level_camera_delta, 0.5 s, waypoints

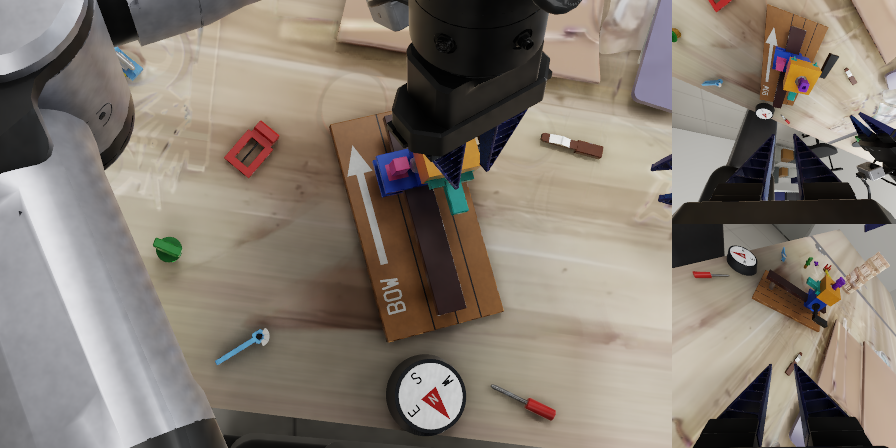R 421 751 172, -77 64 -3, -41 -46 79, 34. L 184 629 153, 19 92 -34, 86 2 51, 29. Camera 847, 12 98 16, 99 -12 0

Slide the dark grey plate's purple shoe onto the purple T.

R624505445509483472501 L500500500500500500499
